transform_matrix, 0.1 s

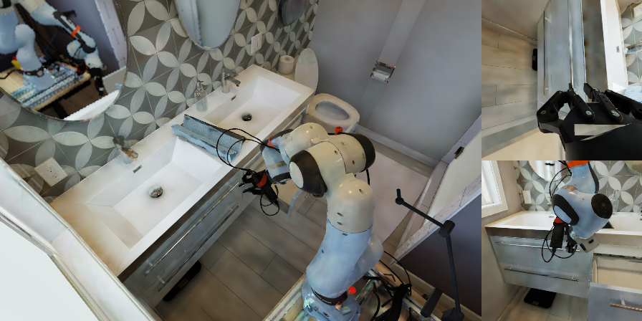R 532 -79 -34, 53 49 -69, 75 10 66, 31. Camera -9 426 1043, 48 -43 -76, -67 -74 0
matrix: -0.393 0.748 0.535 0.532 0.864 0.102 0.493 -0.079 0.314 0.656 -0.686 -0.034; gripper: 0.031

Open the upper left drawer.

matrix: -0.399 0.747 0.532 0.580 0.863 0.110 0.493 -0.052 0.310 0.656 -0.688 -0.083; gripper: 0.030
